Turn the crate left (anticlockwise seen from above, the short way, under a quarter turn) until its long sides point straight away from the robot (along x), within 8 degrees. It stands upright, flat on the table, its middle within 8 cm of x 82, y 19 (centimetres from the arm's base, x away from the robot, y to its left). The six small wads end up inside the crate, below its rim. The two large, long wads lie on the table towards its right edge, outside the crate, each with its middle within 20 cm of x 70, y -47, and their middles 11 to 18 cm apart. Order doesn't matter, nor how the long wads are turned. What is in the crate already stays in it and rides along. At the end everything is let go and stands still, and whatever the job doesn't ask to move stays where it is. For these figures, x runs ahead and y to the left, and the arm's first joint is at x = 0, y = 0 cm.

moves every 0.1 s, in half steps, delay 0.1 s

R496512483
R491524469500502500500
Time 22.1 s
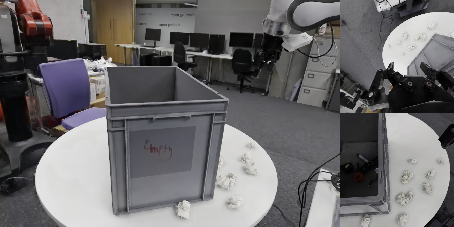C521 R594544479502596528423519440088e685485384

R483540446498504500500
R479548431500506502500
R480542436500506504500
R483544430500506504500
R483546428499506506500
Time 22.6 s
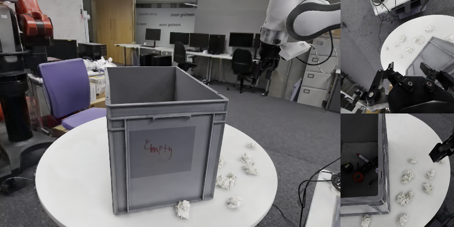C521 R590552471504596527423520440088e686485382

R482552422497508506500
R486538438499506506500
R486540438499506506500
R484542436499506506500
R481550426497508506500
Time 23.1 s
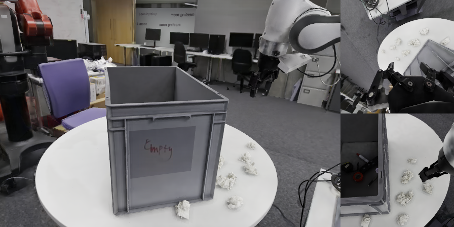C521 R587560460504596527421519442088e688486380

R486538440498506504500
R484540438498506504500
R482544436500508504500
R477552427499508506500
R484540442500508504500
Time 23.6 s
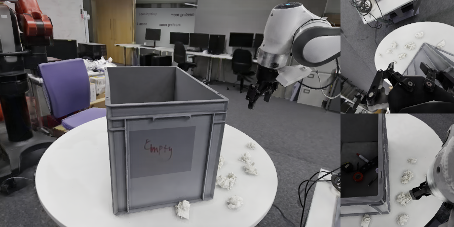C521 R584568450504596526420519443088e688486379

R482542442500508504500
R478546441498508504500
R471554433497508506500
R475544445498506504500
R473548445498508504500
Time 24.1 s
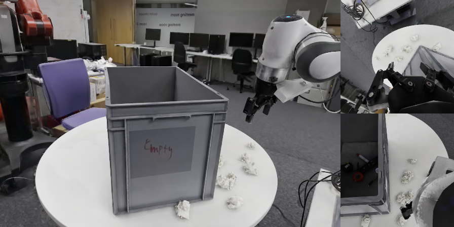C521 R580576438504596527418518445088e687486378

R470552443498508504500
R464560436498510504500
R471548449498508502500
R467550448498508502500
R461552448498510502500
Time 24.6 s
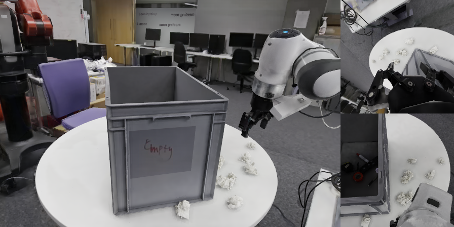C521 R575586427504596527416518448088e683485379

R456560443498512502500
R462548456498510502500
R456550461498510502500
R447550466500510502500
R439556464502510500500
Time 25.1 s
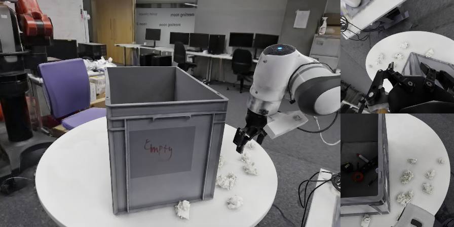C521 R570596417503597526414516452088e675484382

R448544475502508500500
R442548476500510500500
R434552479500510500500
R426560476500512502500
R438550480500510502500
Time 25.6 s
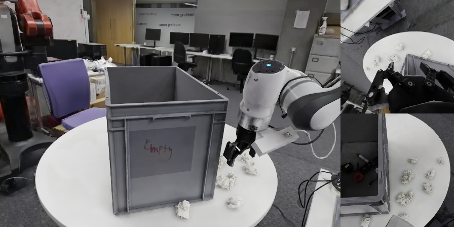C521 R562605411504596527412516456088e664484389

R434554481498510502500
R427556484500510502500
R419562482500512502500
R433550485498510502500
R431556485498510502500
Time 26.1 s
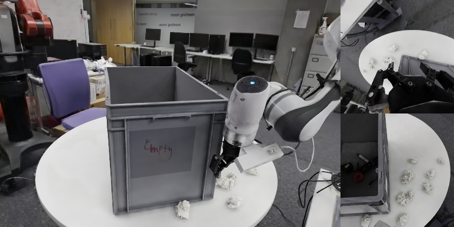C521 R552615408504596528410516460088e649487400

R429558487502512500500
R421564486504512502500
R439552490504510500500
R436556493506510499500
R432558499508510501500
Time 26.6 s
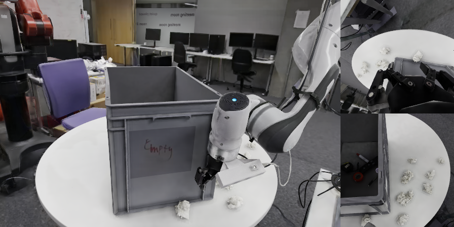C521 R542625405503596528408513464088e634494410

R424562500510512501500
R438550502508510501500
R439552502508510501500
R443548506510508501500
R443544508512508501500
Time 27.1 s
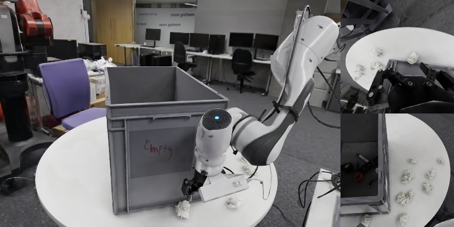C521 R533634403503595530406513468088e623502414

R449538507510508501500
R459528506508506501500
R463522508508506501500
R469518509508506501500
R471514509508506501500
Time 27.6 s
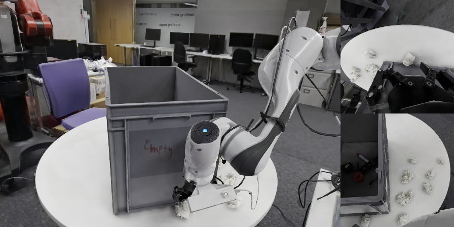C521 R526641403503594533405513472088e615510414

R473514509508504501500
R475514509508504501500
R475514509508504501500
R477512510508504501500
R481508508508504501500
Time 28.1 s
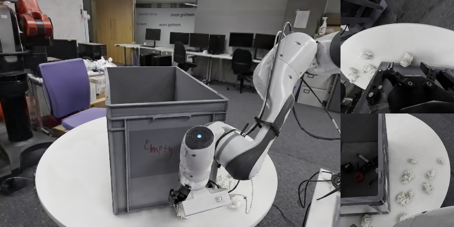C521 R523644403503594534404513473088e612513413

R485504509508502501500
R489500509508502501500
R491498509506502501500
R491496509506502501500
R491496509506502501500
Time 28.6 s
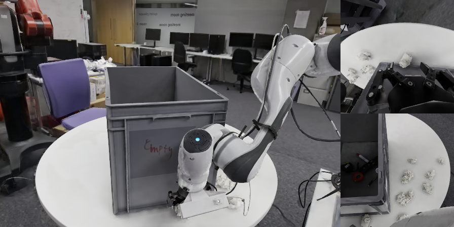C521 R521645403503594535404513474088e611514413

R493498507
R496500504
hold
hold
hold
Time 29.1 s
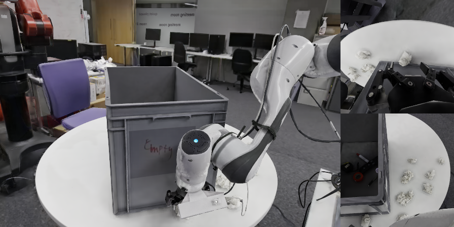C521 R520645404503593537404513475088e610515413

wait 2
R499518514
R497534528
R497534526
R496544522
R493544513
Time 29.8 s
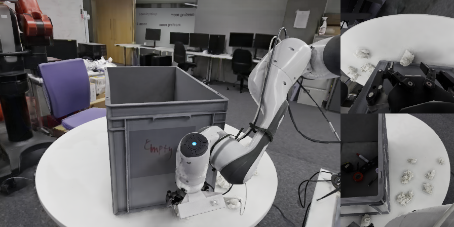C521 R521648408504592539404514475088e609516413

R493542509
R493540507
R492530503
R492526501
R492522499
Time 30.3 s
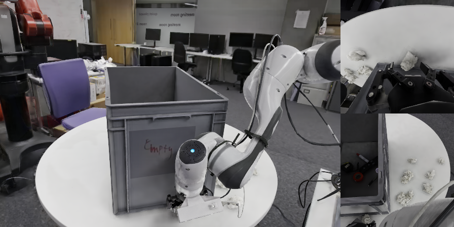C521 R521655411505592539404515476088e607520415

R492520499
R492520499
R492522499
R492516497496498504460
R492512495496498504460
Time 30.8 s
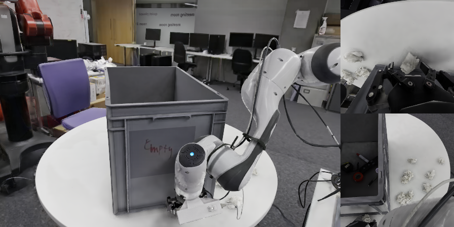C521 R521658413505592539404515476086e606522415

R492506495496498504460
R493504493496500504460
R493504493496500504460
R494502495498500504460
R498504498498500502460
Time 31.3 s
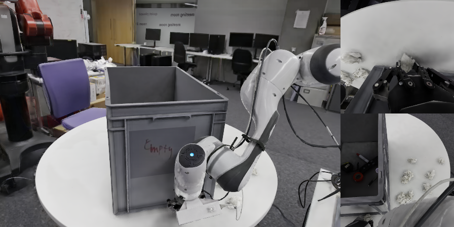C521 R520659412503593538404514475046e606523415

R500502498498500500460
R502502498498500500460
R502502498
R504502498
R504502498
R504502498
R504502498
R504502498
R504502498
R504502498
R504502498
R504502498
R504502498
R504502498
R507476491500502500490
R510450481
R527414469502506500490
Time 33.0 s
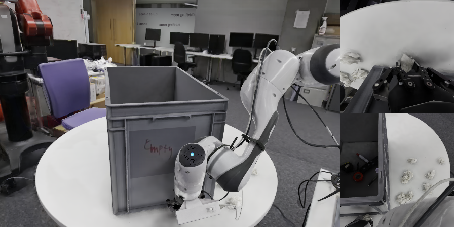C521 R520659412503593537404513475046e606523415

R544380460504508500490
R578364462506510499490
R610360467510512497490
R596392484511510495490
R601434498511510495490
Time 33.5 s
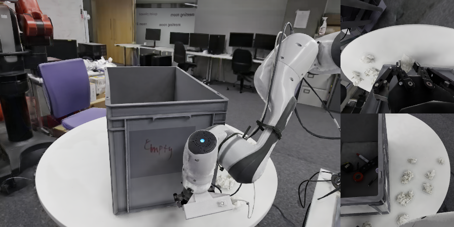C521 R525646403504594534403512478046e612512412

R602472506509512493490
R608496507507514493490
R582498506507510495490
R569512509504510496490
R557522510502510498490
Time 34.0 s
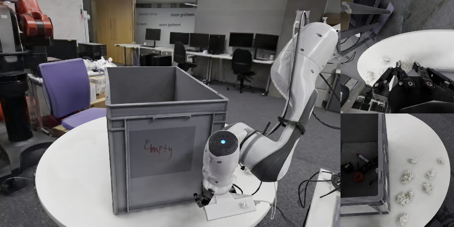C521 R544644401511592537403517485045e620504409

R553530513502510498490
R539524516502506498490
R526526517502506498490
R514524518
R508524517
